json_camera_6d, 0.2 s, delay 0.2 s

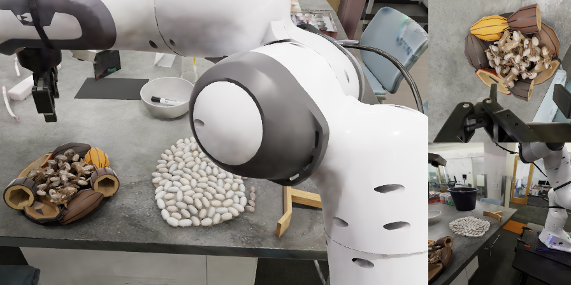R -331 -72 781, -11 69 71, 21 72 -66, 70. Camera 717, 1 -76 -65
{"arm": {"position": [-0.331, -0.072, 0.781], "rotation": [0.971, -0.074, 0.227, 0.210, 0.718, -0.664], "gripper": 0.070}}

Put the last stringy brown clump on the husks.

{"done": true}
